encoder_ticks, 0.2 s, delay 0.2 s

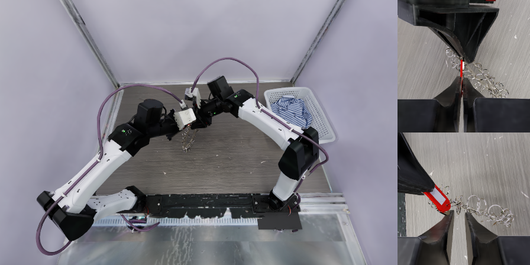R joints 38 103 95 -40 -43 -22, 285 54 225, -4 85 -53, 97 -9 -23, 15. L joints -35 64 66 -35 16 33, 257 89 261, 49 -69 -54, -87 -37 -32, 3. Camera -112 15 856, 49 2 -87, 0 -100 -3
2479,3224,3134,1593,1554,1801,15,1650,2781,2793,1650,2229,2426,3

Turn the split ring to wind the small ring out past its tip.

2481,3225,3134,1599,1554,1802,16,1651,2781,2793,1650,2234,2424,0
